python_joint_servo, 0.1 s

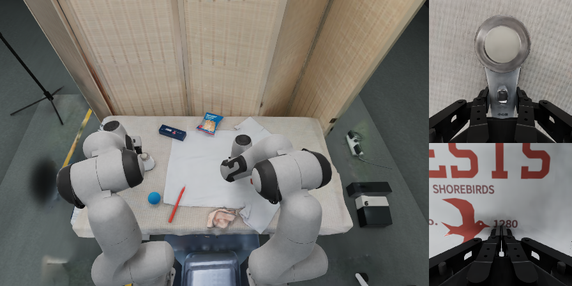R joints 6 22 6 -138 -7 160 64, 481 -140 20, 0 0 -100, -100 0 0, 1. L joints 11 22 7 -127 -5 148 51, 521 425 66, 0 0 -100, -96 -28 0, 34. Camera -93 2 1200, 55 -2 -84, -1 -100 1
right.servo_j([0.101, 0.384, 0.109, -2.403, -0.127, 2.785, 1.110])
right.gripper.move(0.001)
left.servo_j([0.196, 0.384, 0.126, -2.218, -0.094, 2.591, 0.888])
left.gripper.move(0.034)

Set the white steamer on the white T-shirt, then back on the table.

right.servo_j([0.101, 0.400, 0.107, -2.398, -0.129, 2.798, 1.109])
right.gripper.move(0.000)
left.servo_j([0.195, 0.372, 0.127, -2.219, -0.091, 2.580, 0.886])
left.gripper.move(0.000)
